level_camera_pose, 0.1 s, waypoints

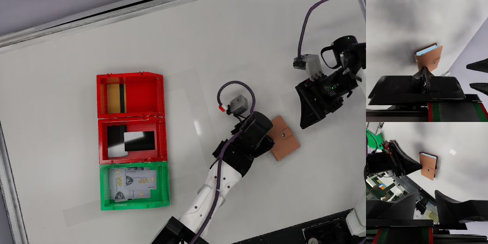R 326 1043 120, -48 81 -33, 69 58 42, 50. L 242 1127 69, 49 81 32, 68 -59 43, 0. Camera 1162, 0 99 11, 100 0 0
R582761280452581467569558542050 L560782267549581532568441543000

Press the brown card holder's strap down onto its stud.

R582761280451581467569559543050 L557771266548582532568442545027
